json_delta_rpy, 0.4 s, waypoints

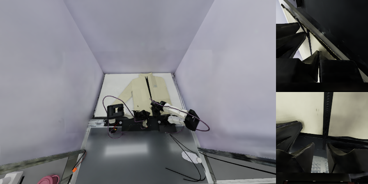R 69 -173 46, 1 12 -99, 8 -99 -12, 29. L 94 -115 26, 6 -78 -62, -11 61 -78, 0. Camera -153 16 959, 51 0 -86, -1 -100 -1

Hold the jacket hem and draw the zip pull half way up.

{"right": {"position": {"x": -6.3, "y": -8.4, "z": -17.1}, "rotation": {"roll": -1.0, "pitch": 1.5, "yaw": -0.5}, "grip": 0.35}, "left": {"position": {"x": -1.2, "y": 1.9, "z": -2.9}, "rotation": {"roll": 0.6, "pitch": 0.6, "yaw": 0.1}}}
